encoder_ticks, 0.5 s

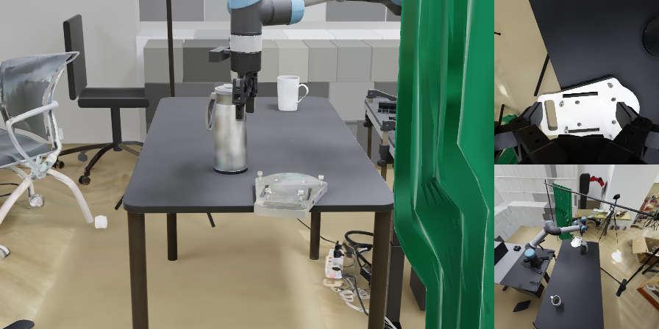R joints -140 -36 44 -98 -90 51, 549 641 216, 0 0 -100, -19 -98 0, 85. Camera 418 2327 614, 7 -95 -30, -100 -8 1
458,1642,2544,932,1023,2630,85

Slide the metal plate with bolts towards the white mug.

575,1791,2408,923,1021,2693,85
